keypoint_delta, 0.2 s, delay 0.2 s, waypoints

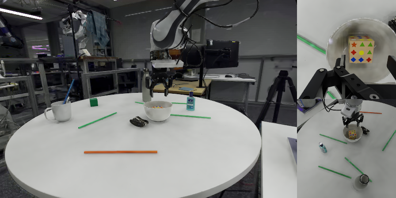R 50 167 734, 0 100 -1, -96 -1 -28, 70. Camera 299, 0 24 97, 100 2 0

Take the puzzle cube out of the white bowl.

R493498510497500500505501506
